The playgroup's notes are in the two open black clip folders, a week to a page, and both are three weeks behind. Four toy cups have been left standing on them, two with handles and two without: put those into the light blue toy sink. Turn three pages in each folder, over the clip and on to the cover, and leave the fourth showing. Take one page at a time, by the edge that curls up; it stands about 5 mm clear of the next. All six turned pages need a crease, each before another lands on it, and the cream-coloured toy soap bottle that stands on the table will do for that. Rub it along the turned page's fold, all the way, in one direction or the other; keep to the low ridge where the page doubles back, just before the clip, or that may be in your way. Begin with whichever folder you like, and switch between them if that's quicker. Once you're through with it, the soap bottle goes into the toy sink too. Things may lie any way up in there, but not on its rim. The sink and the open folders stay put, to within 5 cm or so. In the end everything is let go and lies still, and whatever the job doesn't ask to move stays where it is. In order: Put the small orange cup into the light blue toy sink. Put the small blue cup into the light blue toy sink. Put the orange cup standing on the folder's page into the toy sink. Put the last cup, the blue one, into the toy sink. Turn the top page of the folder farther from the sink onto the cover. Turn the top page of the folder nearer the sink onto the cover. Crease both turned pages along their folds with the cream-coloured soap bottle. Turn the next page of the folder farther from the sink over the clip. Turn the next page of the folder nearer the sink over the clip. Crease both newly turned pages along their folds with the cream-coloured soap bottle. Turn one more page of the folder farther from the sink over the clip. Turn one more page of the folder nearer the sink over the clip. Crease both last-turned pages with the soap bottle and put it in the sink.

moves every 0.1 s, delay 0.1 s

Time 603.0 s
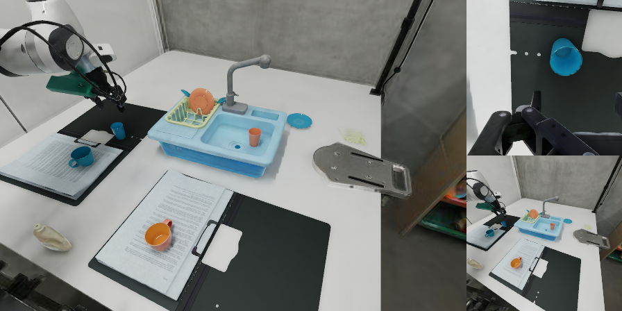C543 R396614431504598521404499526078e393492315

R502500485
R501505486
R500508490
R500507495
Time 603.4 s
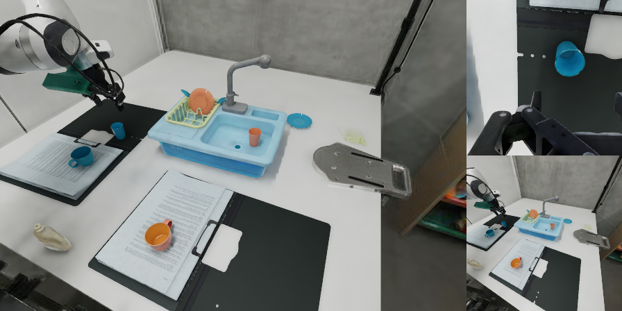C543 R397612428506598520404500527078e393489314

R499504500
R499501503
R499500504
R499500504
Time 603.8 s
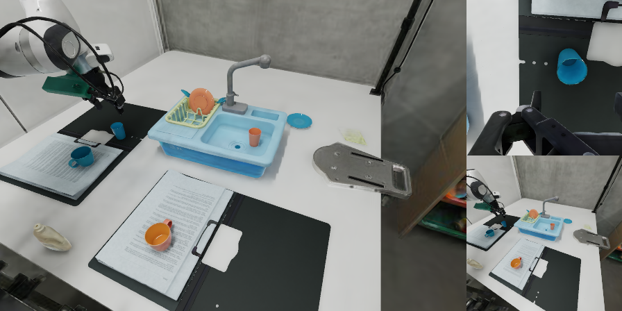C543 R397613426506598519404500527078e393488313

R499500504
R499500504
R500500504
R500500504
R501501503
R500502502
R500503501
